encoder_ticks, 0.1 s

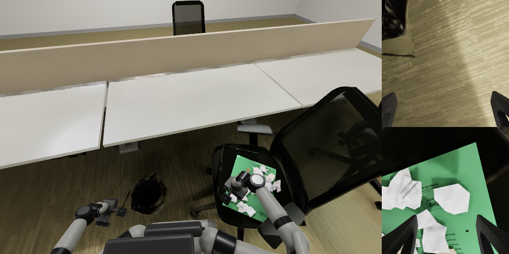R joints -99 109 -87 -131 -2 -29 -89, 204 -299 573, -10 -8 -99, 73 67 -13, 56. L joints -88 118 -102 -126 -14 -10 -63, 174 379 460, 0 -1 -100, -98 17 0, 89. Camera -117 -48 1466, 68 -4 -73, -6 -100 0
925,3283,1053,557,2026,1717,1035,56,1041,3394,892,614,1885,1936,1332,89

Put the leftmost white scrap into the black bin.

925,3286,1044,552,2008,1722,1054,56,1041,3394,892,614,1885,1936,1332,89
